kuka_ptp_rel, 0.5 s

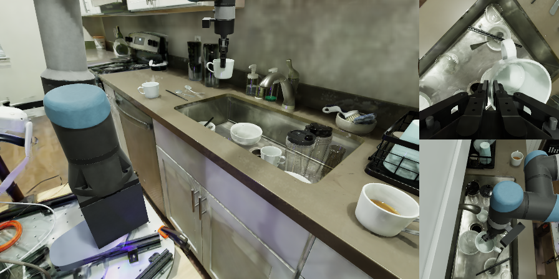R joints -180 -81 101 -114 -86 223, 552 151 222, 7 8 -99, 68 73 11, 7. Camera -41 -499 362, 54 68 -50, 78 -63 0

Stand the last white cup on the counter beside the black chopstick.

PTP_REL {A1 14.67, A2 3.44, A3 5.45, A4 -9.43, A5 -0.60, A6 8.71}
GRIP(0.3)
